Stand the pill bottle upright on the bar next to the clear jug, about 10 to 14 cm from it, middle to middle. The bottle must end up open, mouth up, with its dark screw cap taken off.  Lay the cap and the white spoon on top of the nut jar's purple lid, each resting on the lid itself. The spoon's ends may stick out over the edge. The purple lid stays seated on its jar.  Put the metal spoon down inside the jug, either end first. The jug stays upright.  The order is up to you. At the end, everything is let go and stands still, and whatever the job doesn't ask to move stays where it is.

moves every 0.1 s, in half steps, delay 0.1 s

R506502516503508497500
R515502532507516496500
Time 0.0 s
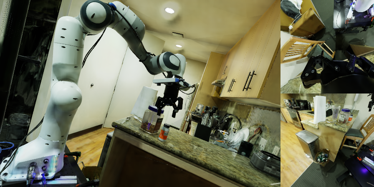C505 R543540437501594466436527572087e435458413

R527506558513530491495
R538506579515538487495
R548506592517544488489
R550506597519546488493
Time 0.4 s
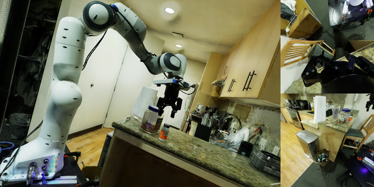C505 R545541443501596471447525581081e437459414

R554506598519548488488
R555506596519550490493
R555508596519550490486
R554508598518550492492
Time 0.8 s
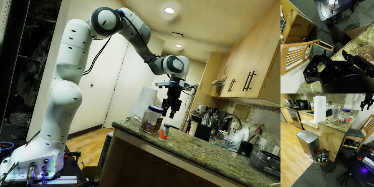C505 R550542455501598479465520591069e443460418

R554510598518550492490
R554510598518550494500
R552512597517550496500
R551512595517550496500
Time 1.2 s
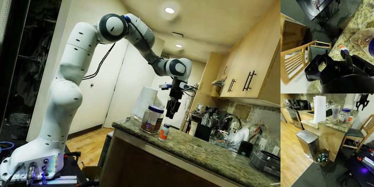C505 R557544469500599489492511599058e450462424

R542510572513538497500
R538512563513534499500
R534514556512530501500
R532514553512530501500
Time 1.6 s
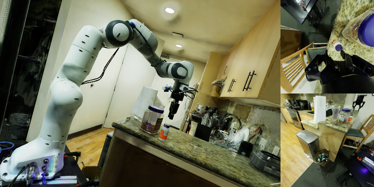C505 R561546479500600495510505599058e456465428

R530512546510524500500
R523516532506518499500
R517520523504512499500
R512520517502508499500
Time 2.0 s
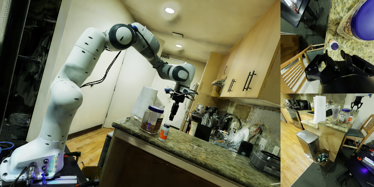C505 R564549484499600499520501598058e459467430

R509520515
R505520512
R504522509
R502522509
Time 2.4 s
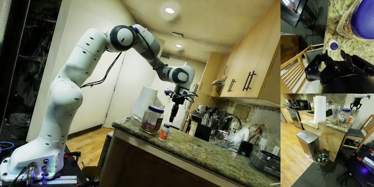C505 R565552485500600499521501598058e460467431

R501516506
R499512506
R499506506
R499504506
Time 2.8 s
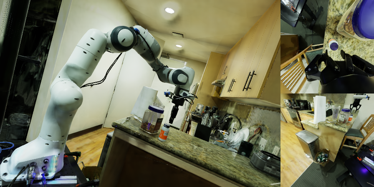C505 R565553485500600499521501598058e461468431

R499504506
R499504506
R497504505
R497504503
R497502503
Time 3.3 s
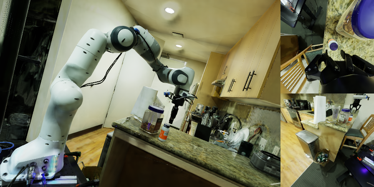C505 R565554485500600500523500597058e461468431

hold
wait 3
R487508501
R476520504
R472532505
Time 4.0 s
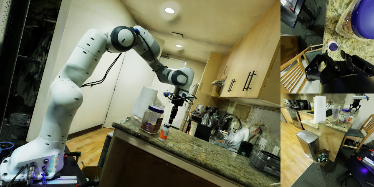C505 R565555486500600500523500597058e460468431

R472540504
R480536499
R486528497
R491514494
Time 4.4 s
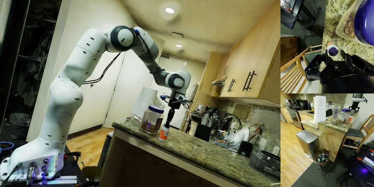C505 R562561487500600500523500597058e460467431

R495502495
R495494497500500500493
R497490497500500500493
R497490497500500500460
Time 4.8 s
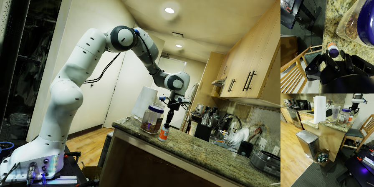C505 R562563487500600500523500597055e460467431

R497490497500500500460
R495492497500500500460
R495494497500500500460
R499480496500500500460
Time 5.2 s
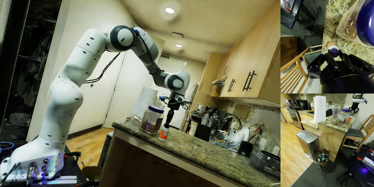C505 R562562487500600500523500597040e459467431

R501466494500500500460
R501448494
R501434494
R501446494
